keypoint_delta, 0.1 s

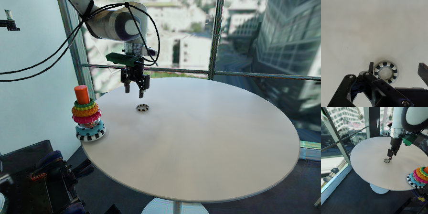R -117 326 702, -10 99 -10, -82 -3 57, 77. Camera 415, 0 48 88, 100 0 0

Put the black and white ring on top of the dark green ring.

R520523526496498496506502493
